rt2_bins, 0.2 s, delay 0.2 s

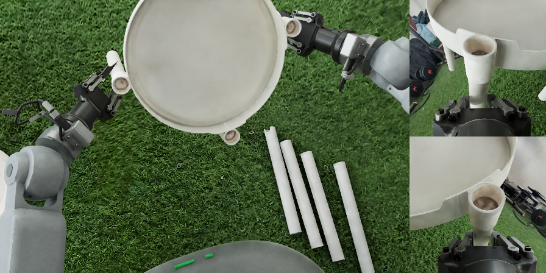R 634 -278 310, 73 57 -38, 68 -53 51, 28. L 603 61 310, 72 -58 -38, -67 -45 -59, 28. Camera 119 8 1248, 30 -8 -95, -26 -96 0

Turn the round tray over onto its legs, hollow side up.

0 137 120 125 145 140 109 255 140 121 125 115 139 136 255
